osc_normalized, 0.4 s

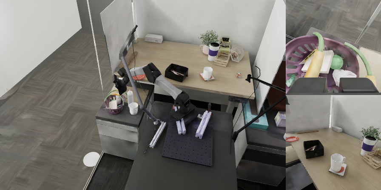R 567 157 116, 29 55 -78, 85 -53 -6, 0. Camera -665 928 1354, 58 -48 -66, -65 -76 -1

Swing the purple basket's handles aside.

[-0.123, 0.180, 0.114, 0.011, 0.000, -0.037, 1.00]
